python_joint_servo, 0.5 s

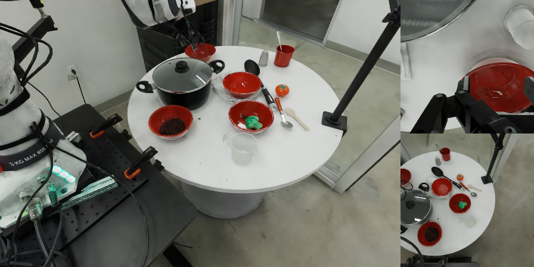R joints 20 50 -1 -95 -25 164 41, 705 245 121, 35 -1 -94, -3 100 -2, 68. Camera 61 -467 594, 45 47 -75, 69 -72 -4
arm.servo_j([0.343, 0.877, -0.021, -1.664, -0.441, 2.865, 0.709])
arm.gripper.move(0.068)

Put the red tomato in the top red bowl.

arm.servo_j([0.204, 0.797, 0.014, -1.771, -0.418, 2.905, 0.618])
arm.gripper.move(0.073)
